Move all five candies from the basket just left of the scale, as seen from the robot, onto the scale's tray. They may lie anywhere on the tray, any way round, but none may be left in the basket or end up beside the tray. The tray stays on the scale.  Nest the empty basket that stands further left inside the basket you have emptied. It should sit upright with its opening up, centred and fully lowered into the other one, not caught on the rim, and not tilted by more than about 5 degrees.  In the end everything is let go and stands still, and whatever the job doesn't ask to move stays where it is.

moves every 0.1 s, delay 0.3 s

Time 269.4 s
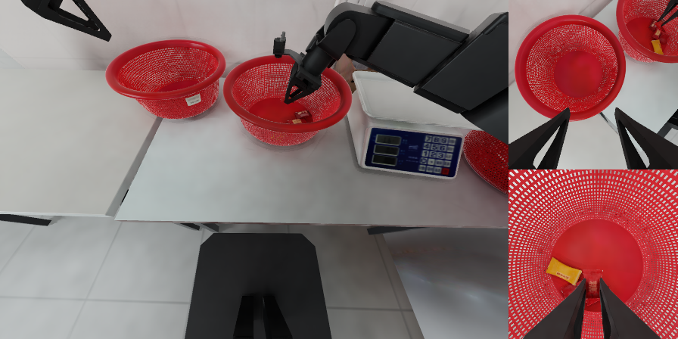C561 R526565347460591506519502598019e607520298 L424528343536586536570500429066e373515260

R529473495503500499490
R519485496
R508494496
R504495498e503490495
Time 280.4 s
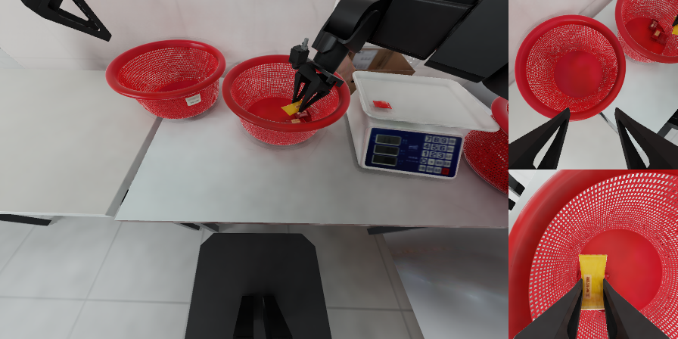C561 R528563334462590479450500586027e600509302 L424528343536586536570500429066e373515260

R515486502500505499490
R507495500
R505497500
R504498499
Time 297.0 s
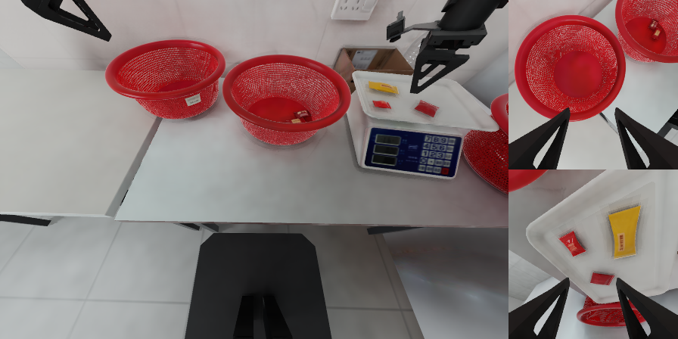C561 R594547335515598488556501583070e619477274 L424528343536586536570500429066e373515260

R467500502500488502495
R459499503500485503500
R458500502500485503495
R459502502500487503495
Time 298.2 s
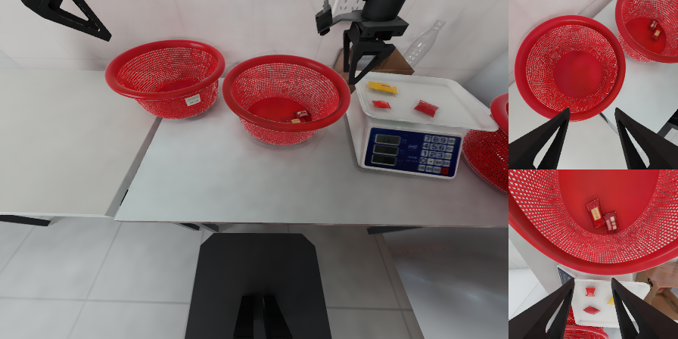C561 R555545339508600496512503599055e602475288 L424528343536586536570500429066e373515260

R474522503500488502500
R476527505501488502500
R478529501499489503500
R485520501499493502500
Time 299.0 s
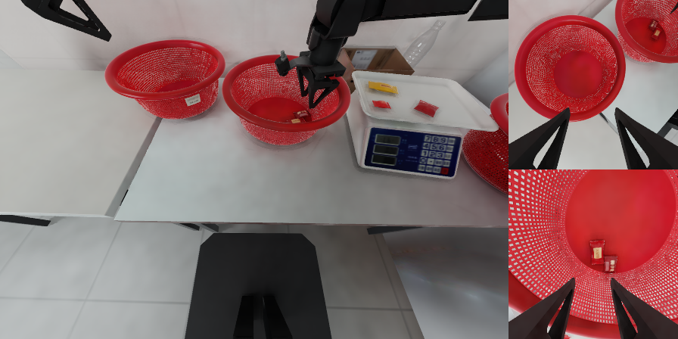C561 R537562340503600498478502598053e591487301 L424528343536586536570500429066e373515260

R492510501500497501500
R493508502500497500500
R493508500
R493508501500498500500
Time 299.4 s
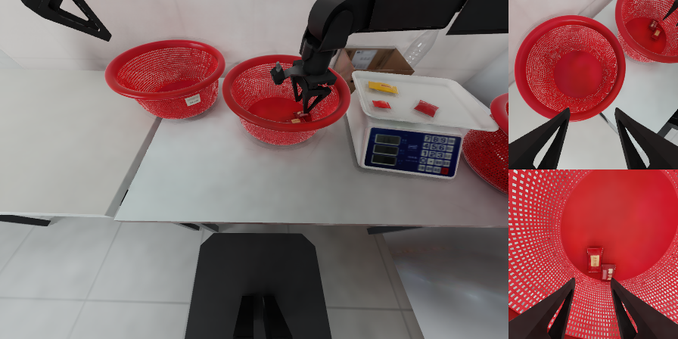C561 R534567341501600500473501596053e590491303 L424528343536586536570500429066e374515260

R493508500500497501500
R494507500
R495505500
R496502500
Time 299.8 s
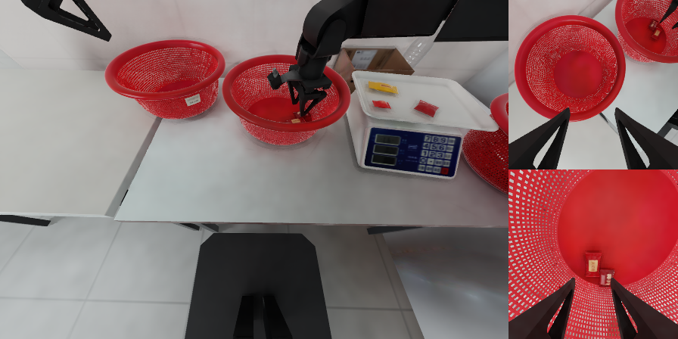C561 R533570342501600500470501595053e588493304 L424528343536586536570500429066e374515260

R497501501
R497501501
R497501501
R497501500
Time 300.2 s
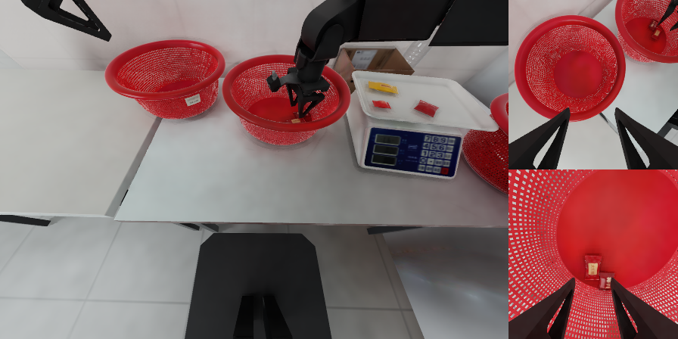C561 R532571342500600500469500595053e588494304 L424528343536586536570500429066e374515260

R498501500
hold
hold
hold
hold
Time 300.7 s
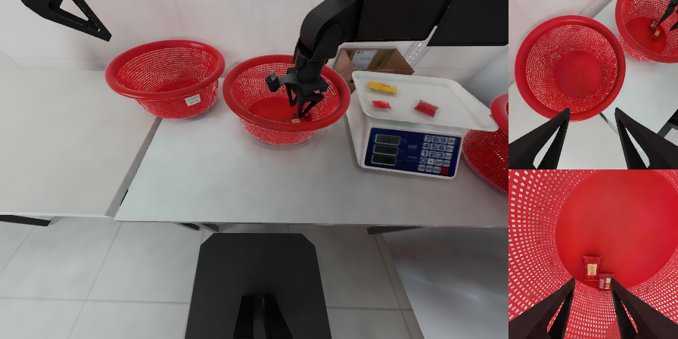C561 R532572342500600500468500595053e588494304 L424528343536586536570500429066e374515260

R501514499
R502527498500502500500
R502530494
R503521495
R502511499
R501508500
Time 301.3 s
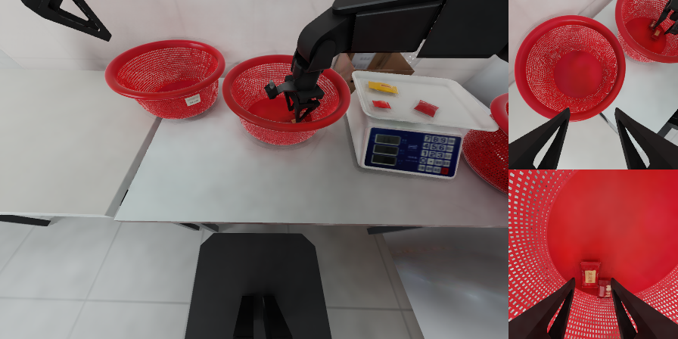C561 R531577342500600501469499595053e588498305 L424528343536586536570500429066e374515260

R502509499
R502508499
R502503499
R503501499
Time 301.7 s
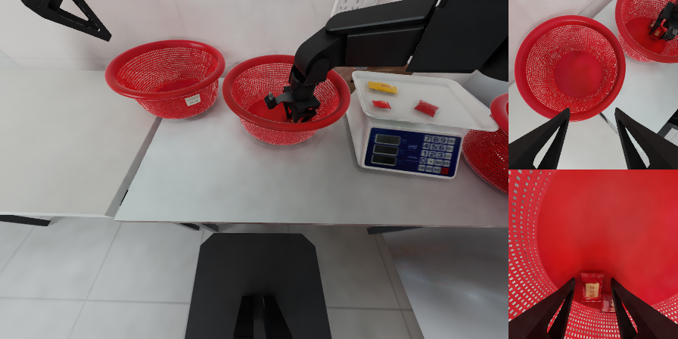C561 R532583341500600500469500595053e588502306 L424528343536586536570500429066e374515260

R503501498499500500460
R503501499500500500460
R503501499500501500463
R503501499500501499478
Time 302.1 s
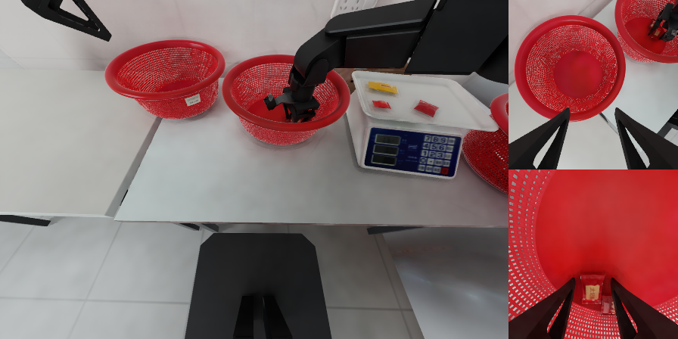C561 R531584341500600500469500595046e588503306 L424528343536586536570500429066e374515260

R503501499500501499478
R503501498499500500478
R504485499
R505470500
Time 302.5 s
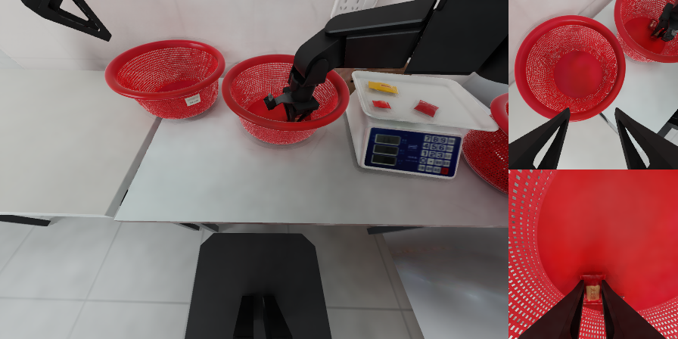C561 R531584342500600501469499595023e588503306 L424528343536586536570500429066e374515260

R513453505502506500490
R521446505503512499490e520465483
R528448503502513498490e521465480
R525451500500511500490
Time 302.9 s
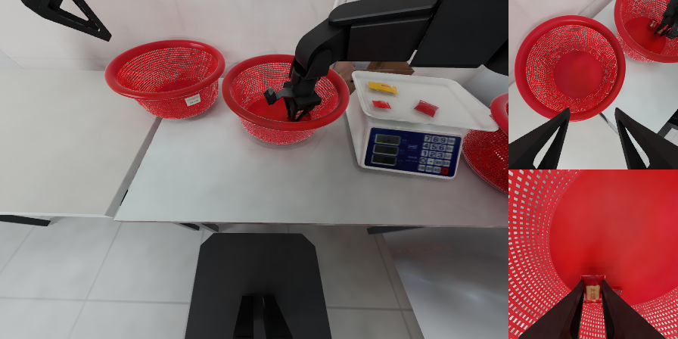C561 R531577341499600498470501595023e589499305 L424528343536586536570500429066e373515260

R524454502501510499490
R522459503502510499490
R517473501501507499490
R512483500501504499490e501480489
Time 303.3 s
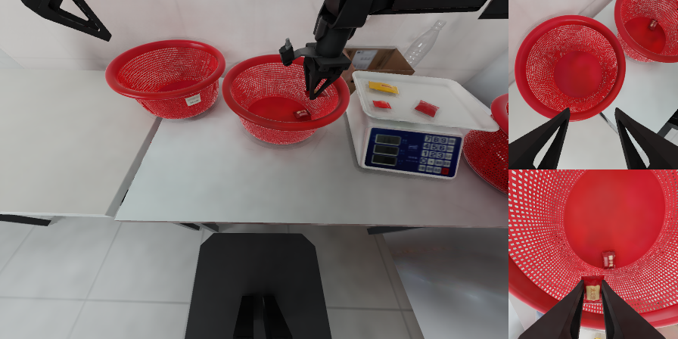C561 R539557342499600499487501599023e595486299 L424528343536586536570500429066e374515260

R507493499e498486494
R505495499
R501498498
R500499498
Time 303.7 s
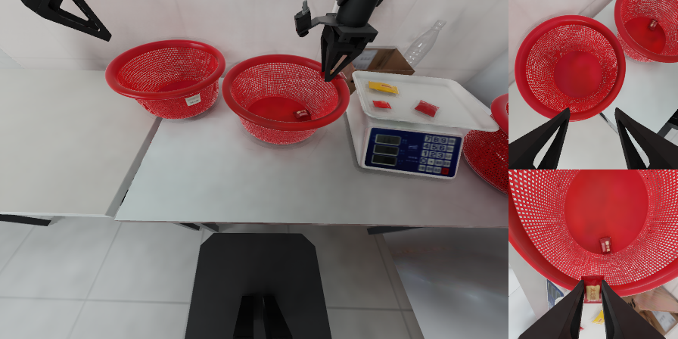C561 R544547343499600501496499600023e597479294 L424528343536586536570500429066e373515260

R500499498
R500499498
R500498499
R500498499
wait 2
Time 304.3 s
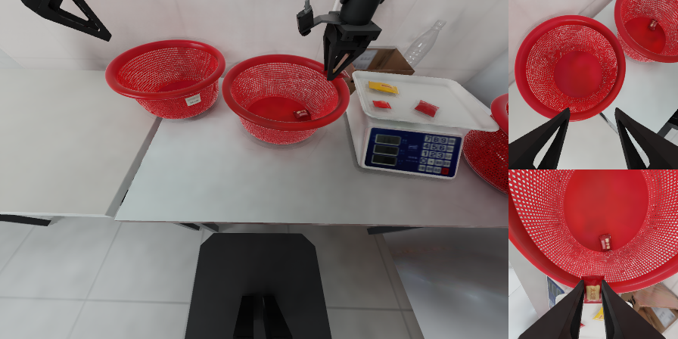C561 R545547343500600501496499600023e597478293 L424528343536586536570500429066e373515260

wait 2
R515500501500503500490
R530500502500506500490
R542500504500509501490
R530500504500506500490
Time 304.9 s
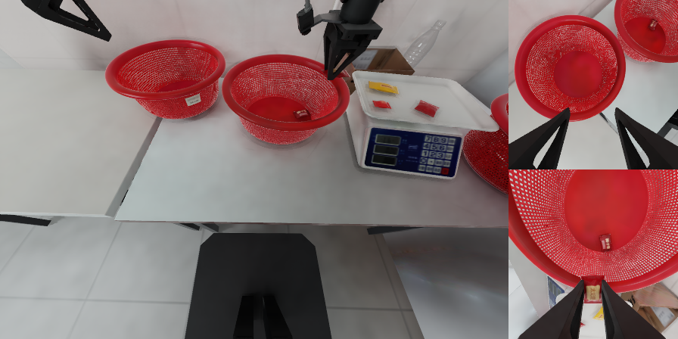C561 R545547343500600501496499600023e597477293 L424528343536586536570500429066e373515260

R528501504500506500490
R533500505501507500490
R544500507501509500490
R534499507501508500490
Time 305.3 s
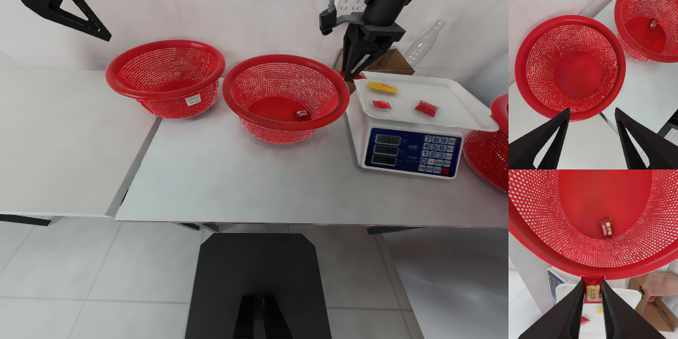C561 R556547343500600500503500600023e604478289 L424528343536586536570500429066e373515260

R532500507501507499490
R536500505501507499490
R545501506501510499490
R535500506501508500490
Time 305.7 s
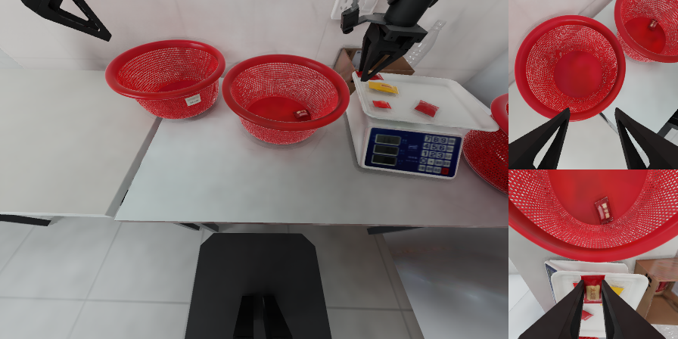C561 R567548343499600499511501599023e610480285 L424528343536586536570500429066e373515260

R533500506501507500490
R537501506501508499490
R546503506501510499490
R536503504500508499490
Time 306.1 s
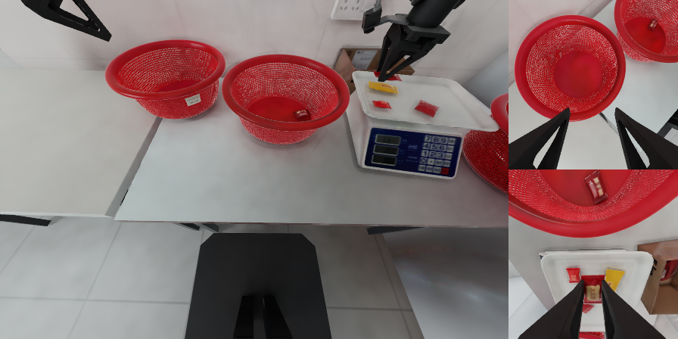C561 R579548344499600500519501598023e615481282 L424528343536586536570500429066e373515260

R534503504500508499490
R536505504500507499490
R545507504500510500490
R537508502499509500490
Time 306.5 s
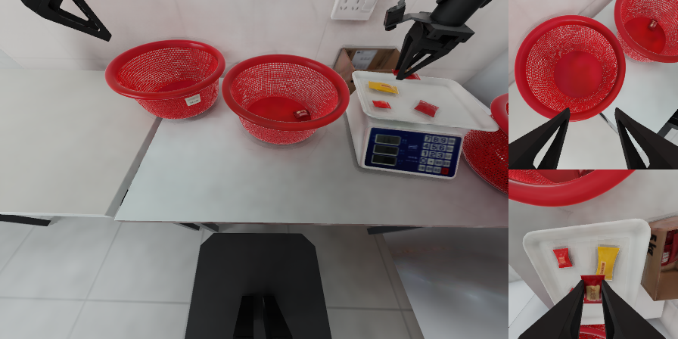C561 R590548346499600501527500596023e618483280 L424528343536586536570500429066e373515260

R536509502499508499490
R538509502500507499490
R544511503500510499490
R536509501500509500490
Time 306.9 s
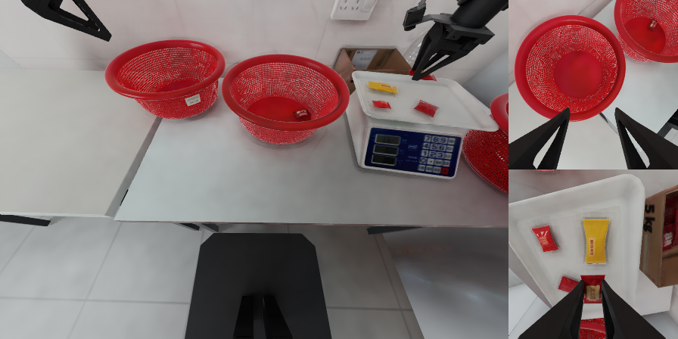C561 R603549347499600501535500594023e620485278 L424528343536586536570500429066e373515260

R529514501500507500490
R526521501499505499490
R520521500499505499490
R512514500500504500490e506514499
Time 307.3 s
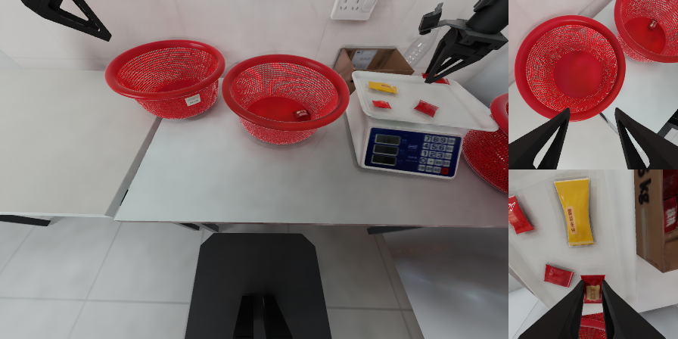C561 R614551348499600501542499591023e622488278 L424528343536586536570500429066e373515260

R504504500501501501520e506509498
R504503500500501501520
R506503499500501500517
R506503499
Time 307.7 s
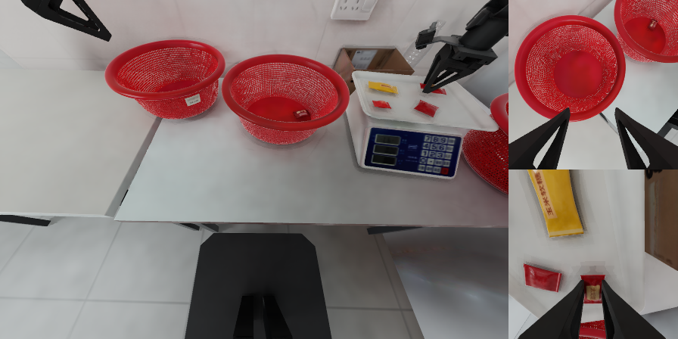C561 R619558348500600500544500590024e622491279 L424528343536586536570500429066e373515260

R505503499
R505502499
R504502499
R496486500500500500500
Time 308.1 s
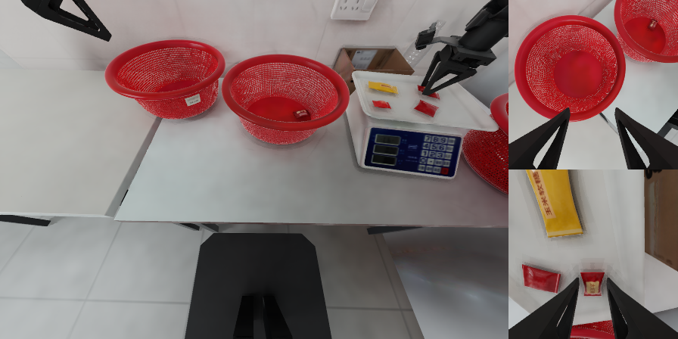C561 R619558348500600500545500590041e623492279 L424528343536586536570500429066e373515260

R488471501500498500500
R474470504501494500500
R464481504501491499500
R453490503499488499500
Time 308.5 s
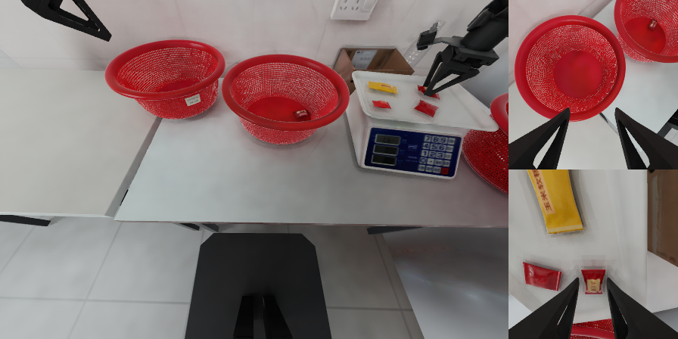C561 R620556348499600499545501589041e623492279 L424528343536586536570500429066e373515260

R466494501499491499500
R468491502500492499500
R465492502500492499500
R455491502500489499500
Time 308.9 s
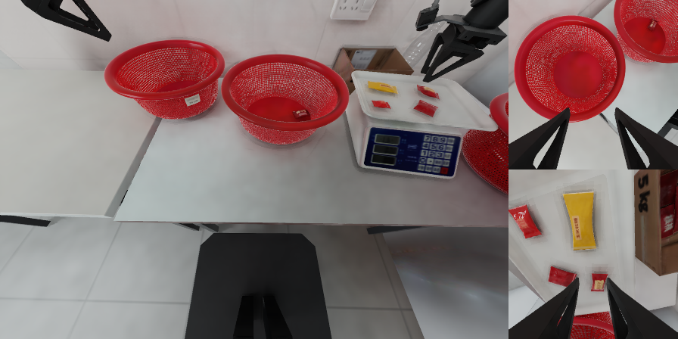C561 R609549349499600501538500592041e621487279 L424528343536586536570500429066e373515260

R465492502500491500500
R466494501500492500505
R464494502500492500505e483488510
R454494502500488499500e478487513
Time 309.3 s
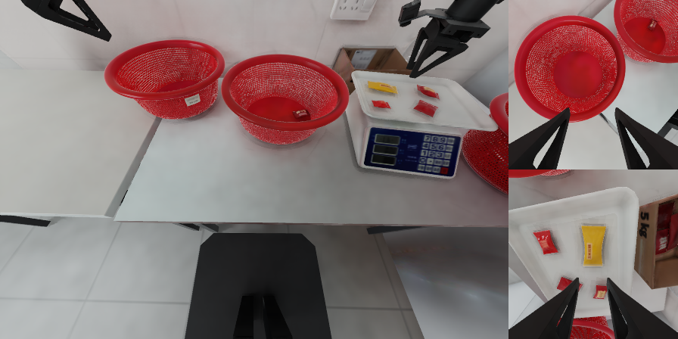C561 R598547349500600500530500595041e618485281 L424528343536586536570500429066e373515260

R467494501500491498500
R469498499499492499500
R465498501500492500500
R454499501500490499500
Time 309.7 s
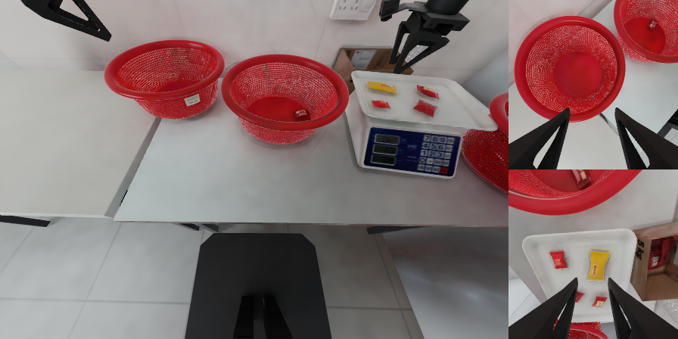C561 R586545351499600501521499598045e613482284 L424528342536586536570500429066e373515260

R465499499499492499500
R467501499499492500508
R464504501500491500508
R455506501500489500500
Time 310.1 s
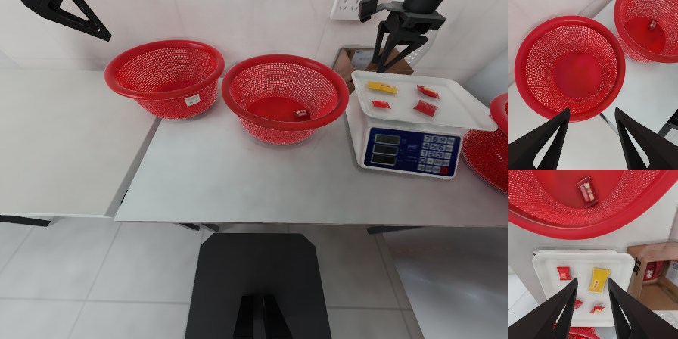C561 R576545351500600501514499599045e608481288 L424528343536586536570500429066e373515260

R466504498499491499500
R470509498499492499500
R468516500500491500500
R460522499499489500500
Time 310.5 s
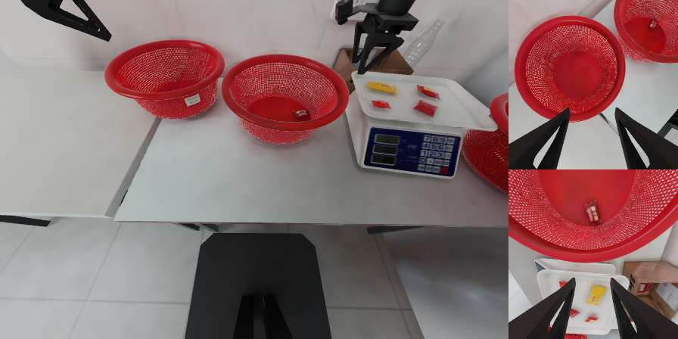C561 R564546352500600501504499600052e602481292 L424528342536586536570500429066e373515260

R470514497498492500500
R475515498499492499500
R476522500500492500500
R470529498499491500500
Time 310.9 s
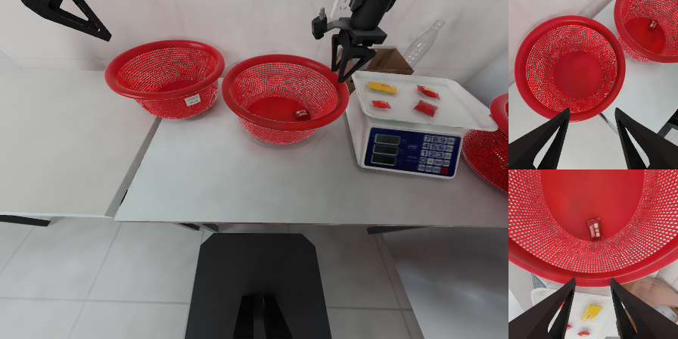C561 R554552352500600500495500600052e597484297 L424528343536586536570500429066e373515260

R477521498499493500500
R482513499500495500500
R486512501501496500500
R485514500499496501500
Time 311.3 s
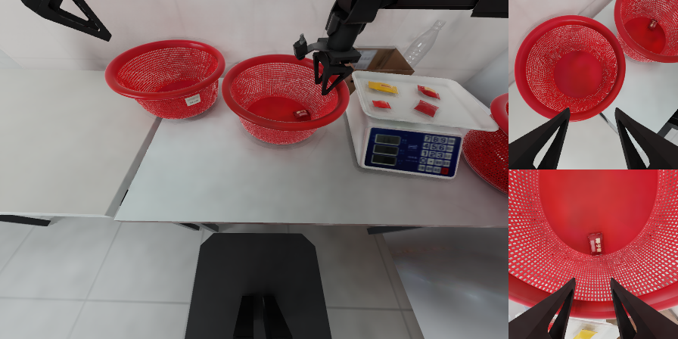C561 R547561352501600500485500599052e593489301 L424528343536586536570500429066e373515260

R486514499499496500500
R488510501500497500500
R488506500
R490506500500497500500
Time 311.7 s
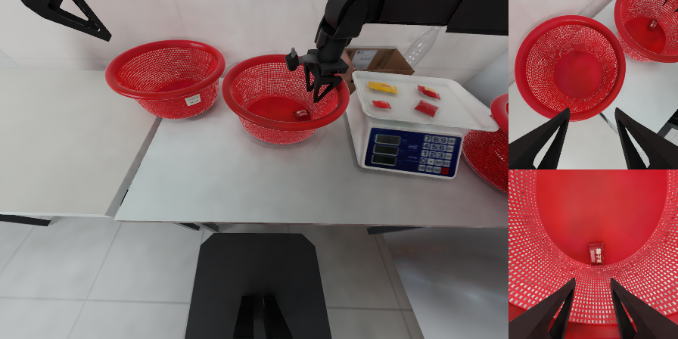C561 R544567352500600500481500598052e591493303 L424528343536586536570500429066e374515260

R490506500500497500500
R489506500
R489506500500497500500
R491504499
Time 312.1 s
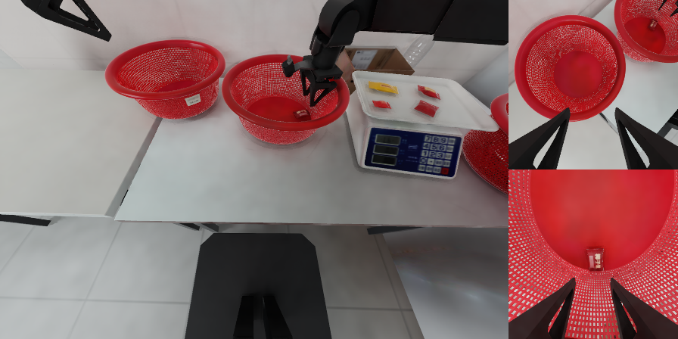C561 R542570352500600500479500598052e590495304 L424528343536586536570500429066e374515260

R492501500
R493500500
R493500500
R493500500
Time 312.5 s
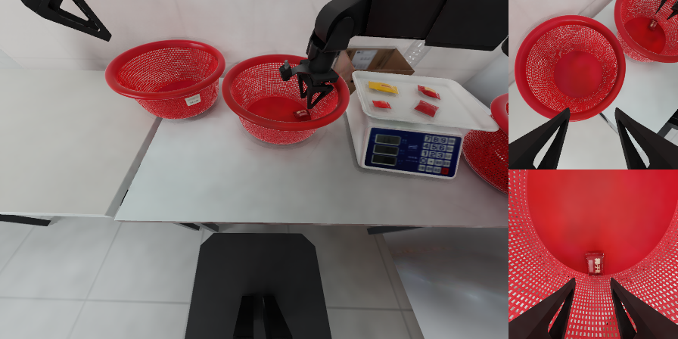C561 R541572352500600500477500597052e589497305 L424528343536586536570500429066e374515260

R493500500
R495500500
R498500500
hold
hold
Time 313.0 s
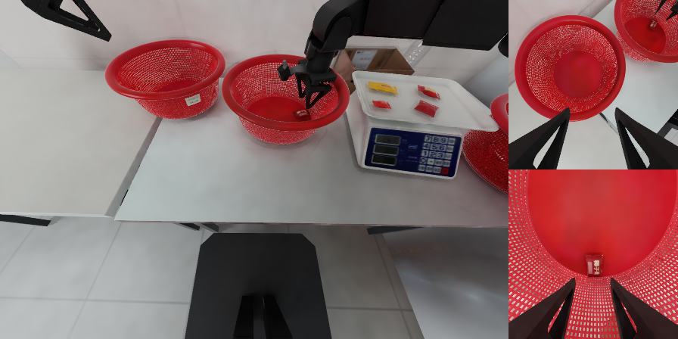C561 R539572352500600500476500597052e588497305 L424528343536586536570500429066e373515260

R498513501
R498527502
R497529499
R498521499
R499510502
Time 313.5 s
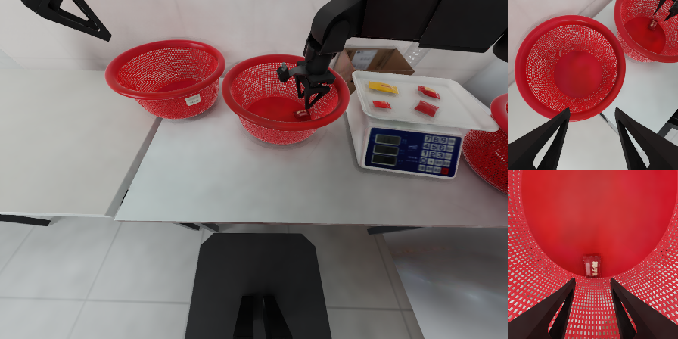C561 R539574353500600501475499597052e588499306 L424528343536586536570500429066e374515260

R499507502
R500508500
R499509499
R499502500
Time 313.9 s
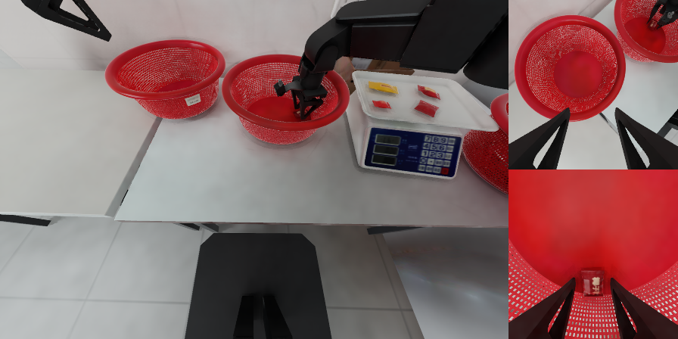C561 R539583353500600500475500597052e587505307 L424528343536586536570500429066e374515260

R500500499
R500500498500499500460
R500500499500499499460
R500500499500500499462
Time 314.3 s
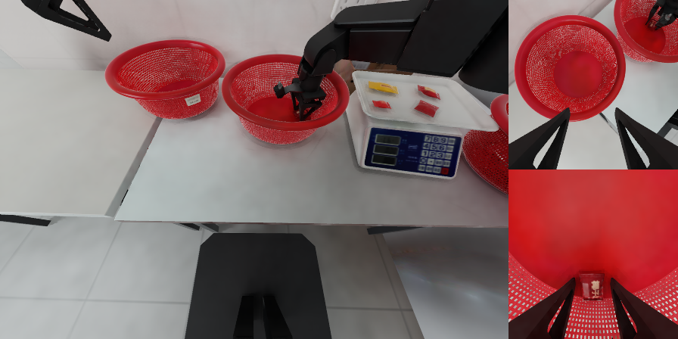C561 R539584353500600500475500597052e587506307 L424528343536586536570500429066e374515260

R499500499500500500474
R500500499500500500475
R500500498499500500475
R501486499
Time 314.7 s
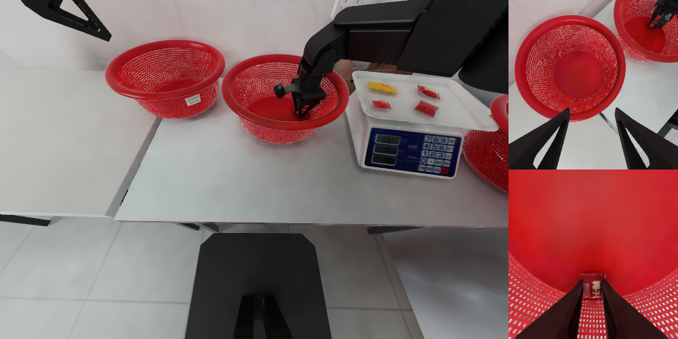C561 R539584353500600500475500597026e587506307 L424528343536586536570500429066e374515260

R500471499
R505454502502502499490
R508447501502504499490
R512448499502505499490e510464487
R517450499501507499490e510464485
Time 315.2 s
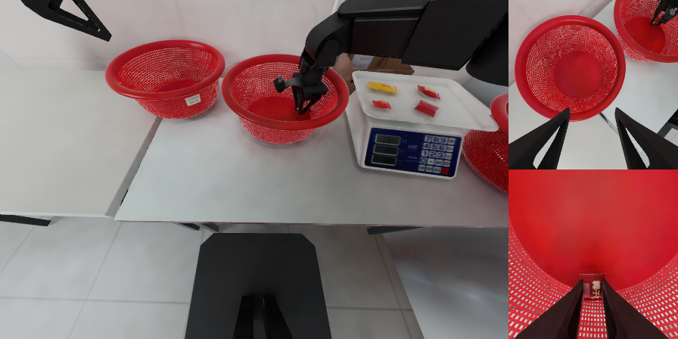C561 R538577353499600499477501597026e587502306 L424528343536586536570500429066e374515260

R516456498501506499490
R515459500502505498490
R511472498500503499490
R511483500501503499490
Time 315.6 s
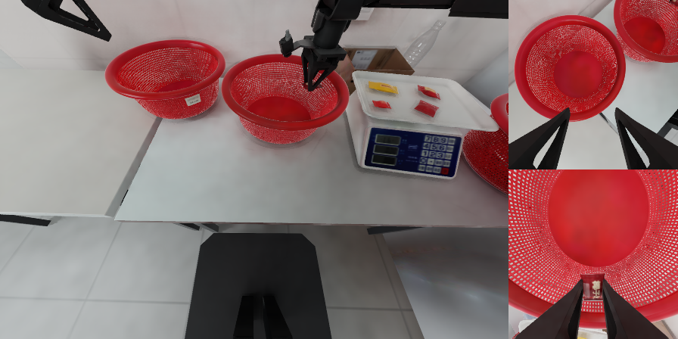C561 R539557352498600499484500599026e588488302 L424528343536586536570500429066e374515260

R509493500e500489495
R509497500e500491496
R508496500
R504498500
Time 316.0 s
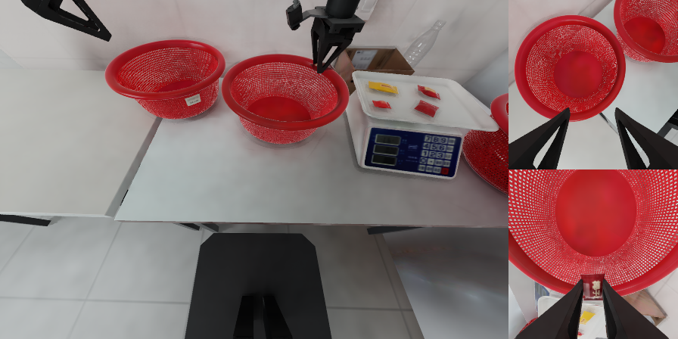C561 R541547352499600500487499599026e588481299 L424528343536586536570500429066e374515260

R504498499
R504498499
R503498499
R503499500
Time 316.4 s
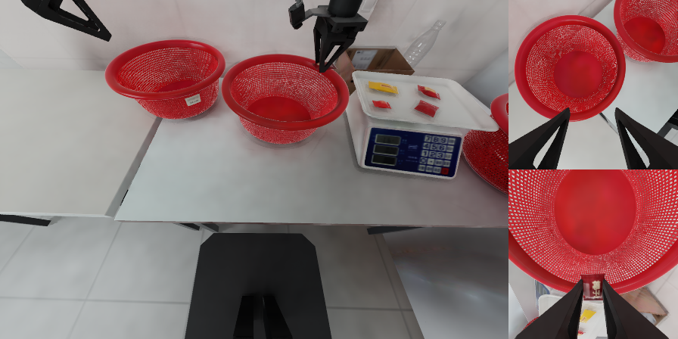C561 R542547352500600501488499599026e588479299 L424528343536586536570500429066e374515260

R503500500
hold
hold
hold
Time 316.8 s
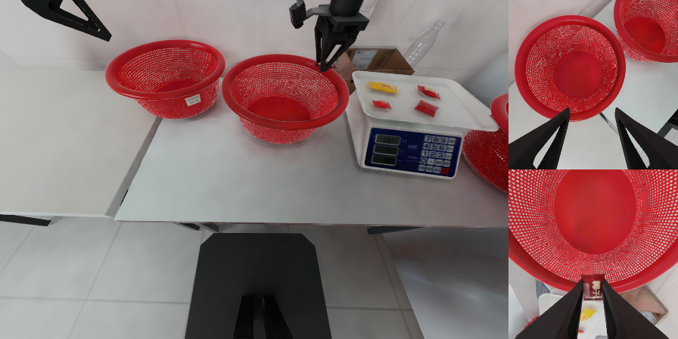C561 R542547352500600501488499599026e588479298 L424528343536586536570500429066e374515260

hold
R514499495500502500490 L501501499500502501500
R529500491500504500490 L502502499501503502500
R539500489500505500490 L503504499501503502500
R525501493 L502504499e499485496
R521502493500502499490 L502505499500502501500e499482495
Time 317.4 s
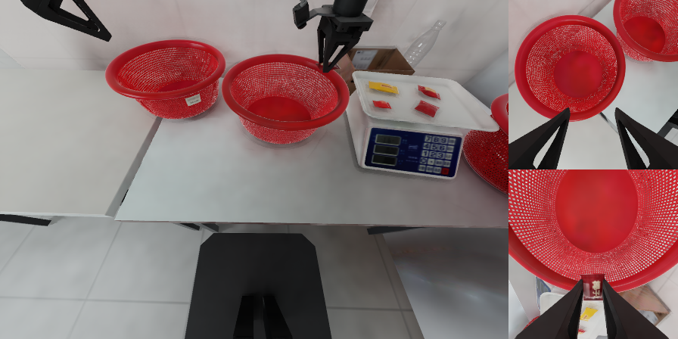C561 R546546351499600500490499599026e591479297 L424528342536586536570501428066e374515260

R525502491500502499490 L498500496501502503500
R537502489500505499490 L497499497502502502500
R528501493500504499490 L499501497
R524501493500503499490 L500502497500502502500e499486495
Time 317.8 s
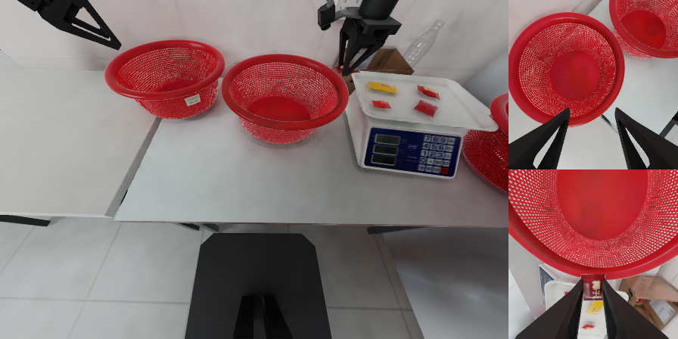C561 R557547347499600500495500600026e600479292 L426531343536587534567502425066e374512260

R527501491501503499490 L501503497501503502500e499483495
R538501489501504499490 L498501496501502503500
R528502492500504499490 L498501496
R524502494500503499490 L501502496501503502500
